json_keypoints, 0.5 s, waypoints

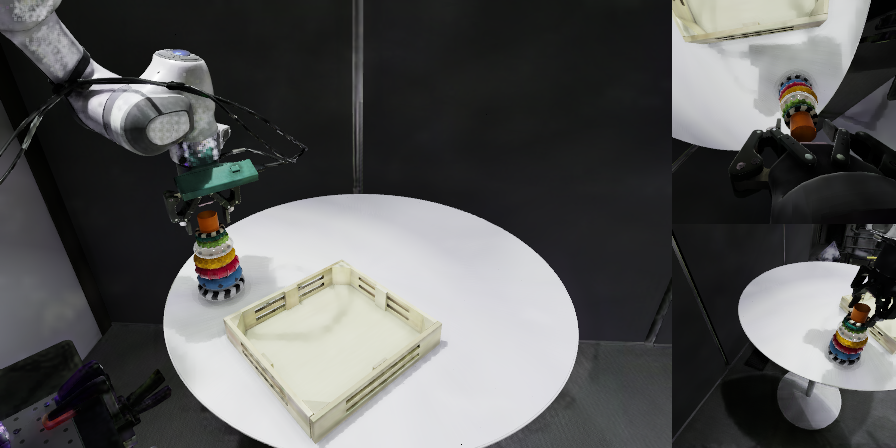R 489 204 168, 6 20 -98, -98 17 -2, 76. Camera 191 -506 568, 60 64 -49, 72 -69 -2
{"arm": {"points": [481.5, 180.3, 285.5, 535.7, 195.5, 169.2, 441.5, 212.1, 166.9]}}

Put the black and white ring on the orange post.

{"arm": {"points": [478.3, 175.8, 323.7, 534.0, 190.7, 207.5, 437.1, 207.9, 204.9]}}
